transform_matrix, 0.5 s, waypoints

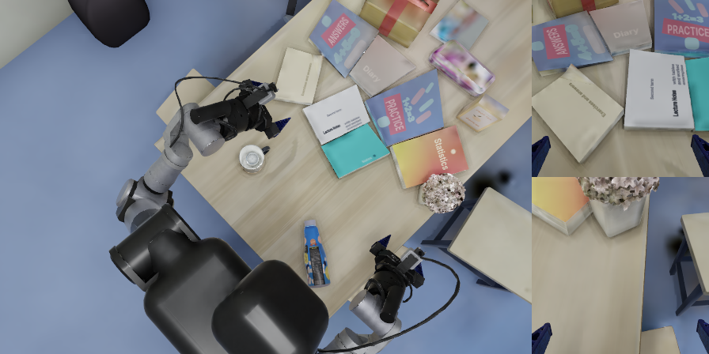R 429 -229 121, 78 10 -62, 13 -99 0, 103. L 439 318 260, 81 -19 -55, -25 -97 -3, 103. Camera 154 71 1423, 10 10 -99, 72 -69 0
right matrix: 0.610 0.130 0.781 0.429 0.078 -0.991 0.104 -0.229 0.788 -0.002 -0.615 0.121; gripper: 0.103
left matrix: 0.531 -0.251 0.810 0.439 -0.163 -0.968 -0.193 0.318 0.832 -0.029 -0.554 0.260; gripper: 0.103

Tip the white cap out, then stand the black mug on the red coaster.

left matrix: 0.274 -0.057 0.960 0.281 -0.090 -0.995 -0.033 0.282 0.958 -0.078 -0.277 0.143
